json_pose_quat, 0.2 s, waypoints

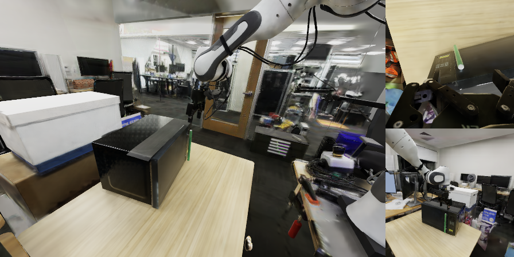R 646 -223 304, 7 1 -100, 8 100 1, 89. Camera 360 421 561, 38 -84 -40, -89 -44 8
{"arm": {"position": [0.646, -0.223, 0.304], "rotation": [0.033, 0.042, 0.999, 0.004], "gripper": 0.089}}

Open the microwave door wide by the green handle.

{"arm": {"position": [0.649, -0.226, 0.304], "rotation": [0.023, 0.037, 0.999, 0.001]}}
